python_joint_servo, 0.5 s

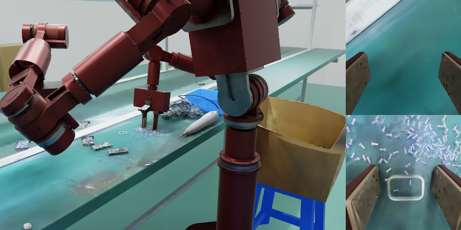R joints 153 -106 -135 -63 34 101 -41, 316 20 14, -1 18 -98, 100 6 0, 42. L joints 40 47 -50 -112 -56 94 -10, 380 432 113, 22 -16 -96, -59 -80 0, 55. Camera -444 939 440, 55 -78 -31, -82 -58 0
right.servo_j([2.663, -1.843, -2.360, -1.098, 0.594, 1.765, -0.719])
right.gripper.move(0.042)
left.servo_j([0.703, 0.815, -0.875, -1.949, -0.983, 1.644, -0.173])
left.gripper.move(0.055)

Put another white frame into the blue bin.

right.servo_j([2.674, -1.838, -2.343, -1.139, 0.601, 1.813, -0.707])
right.gripper.move(0.022)
